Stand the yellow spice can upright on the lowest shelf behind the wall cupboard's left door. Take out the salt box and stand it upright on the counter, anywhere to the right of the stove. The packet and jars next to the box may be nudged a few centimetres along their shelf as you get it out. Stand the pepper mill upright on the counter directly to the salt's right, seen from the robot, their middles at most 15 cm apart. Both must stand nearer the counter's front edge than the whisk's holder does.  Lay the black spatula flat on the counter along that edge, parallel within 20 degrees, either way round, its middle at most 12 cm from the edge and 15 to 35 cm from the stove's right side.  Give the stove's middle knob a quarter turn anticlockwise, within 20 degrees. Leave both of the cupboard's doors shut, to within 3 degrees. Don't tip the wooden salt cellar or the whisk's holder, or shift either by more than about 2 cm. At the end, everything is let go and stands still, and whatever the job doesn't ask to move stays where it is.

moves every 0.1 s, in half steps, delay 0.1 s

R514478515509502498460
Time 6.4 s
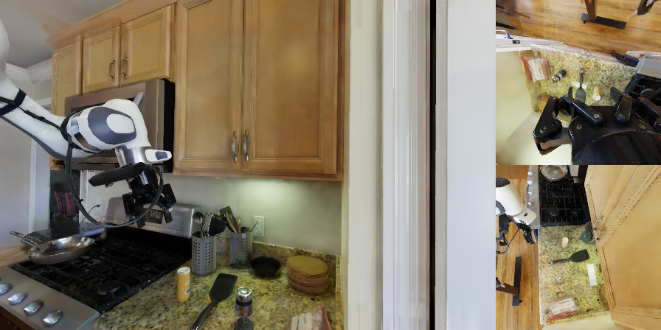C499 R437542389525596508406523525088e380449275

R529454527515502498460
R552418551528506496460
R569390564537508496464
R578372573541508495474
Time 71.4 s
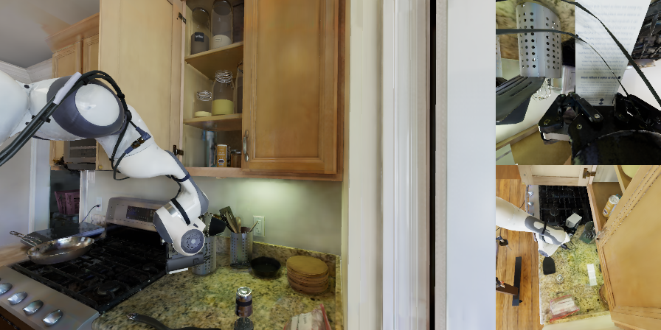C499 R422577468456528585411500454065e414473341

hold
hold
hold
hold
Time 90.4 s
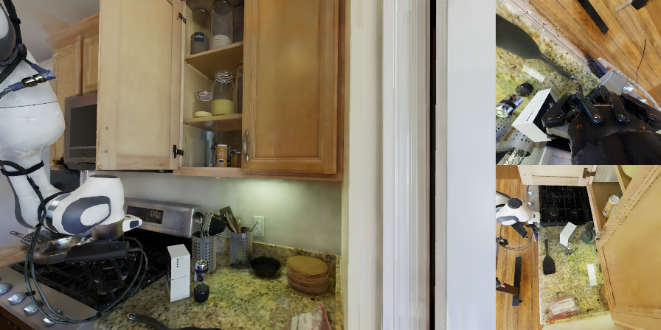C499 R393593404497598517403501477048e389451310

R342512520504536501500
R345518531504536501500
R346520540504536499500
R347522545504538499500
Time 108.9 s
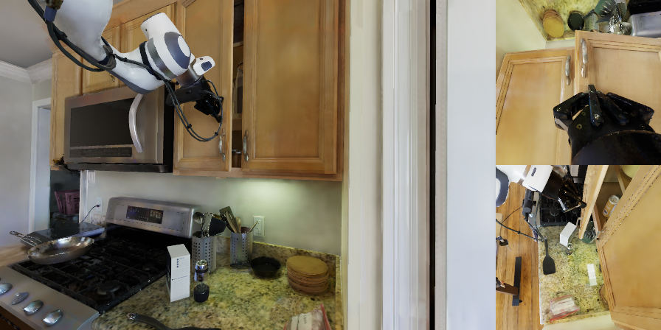C499 R475454439542559569415499552000e419452284

R526488554503490497500
R519488543502492499500
R517492541502492499500e491500545
R516492538502494499500
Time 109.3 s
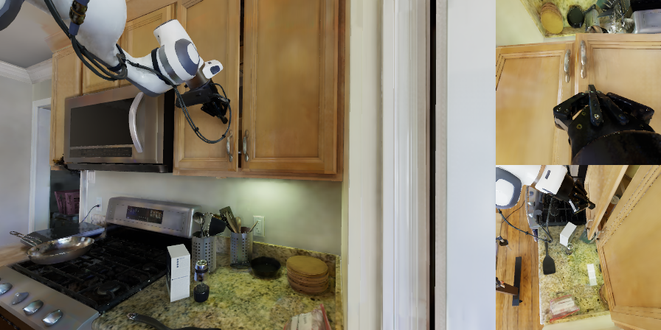C499 R479454445541558570413500550000e419452292

R514492531502494499500
R512492531502494499500
R510494528502494499500
R510496524502494499500
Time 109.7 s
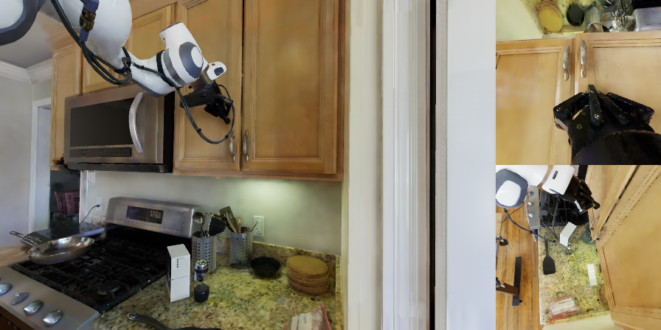C499 R481453448540558571413500549000e418453296

R508498523502494499500
R507498525502494501500
R504498522502494501500
R504500520502494501500
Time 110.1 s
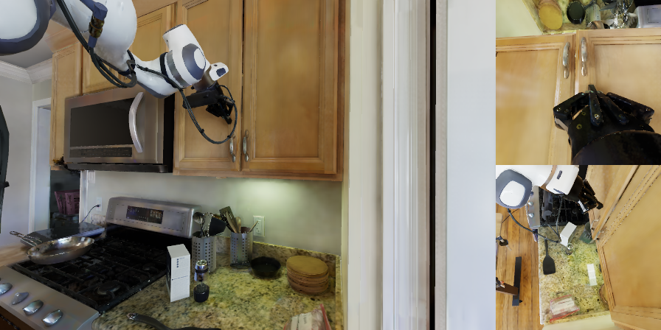C499 R482452451540558571413501549000e419453298

R504502520502494501500
R504504516502494501500
R502504515502494501500
R500504513501494502500
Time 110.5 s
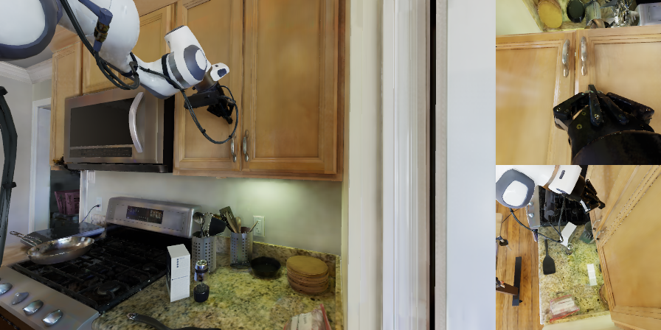C499 R483452452540558571413501549000e419454300

R501504511501494502500
R501504511501494502500
R499506510501494502500
R499506510501494502500
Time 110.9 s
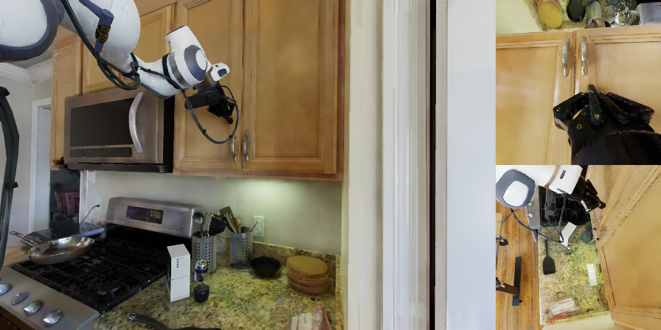C499 R483452452540557571413501549000e420454300

R498502508
R498500506
R500500500500500500500
hold
